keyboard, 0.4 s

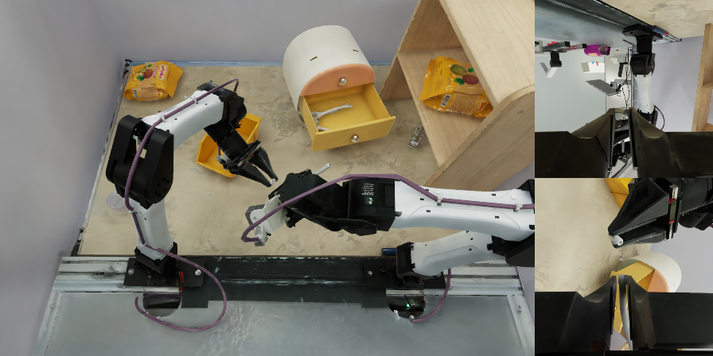R 42 643 323, -51 65 56, -33 -75 57, 13. L -5 698 354, 61 58 -54, 66 1 75, 18. Camera 879, -1 89 46, 100 1 0

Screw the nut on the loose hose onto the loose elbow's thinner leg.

R> a13 r15 s9 i11 q12 l17 x13 L> d2 r4 k3 q2 l3 x18
